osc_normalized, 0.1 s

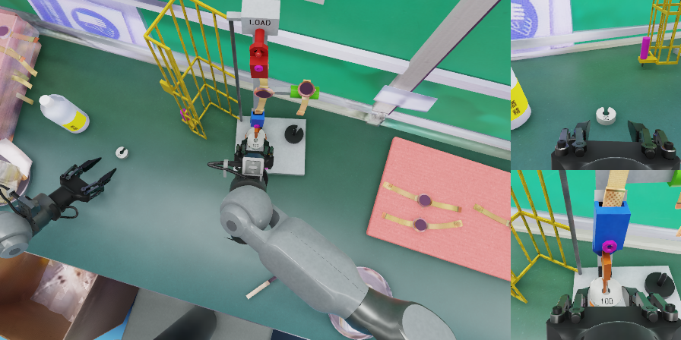R 577 -55 111, 68 16 -71, 22 -97 0, 45. L 414 327 44, 82 -27 -50, -31 -95 0, 55. Camera 295 -137 997, 23 7 -97, 28 -96 0

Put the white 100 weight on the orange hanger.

[0.005, -0.001, 0.000, 0.000, 0.000, 0.000, 1.00, 0.000, 0.000, 0.000, 0.000, 0.000, 0.000, -0.20]
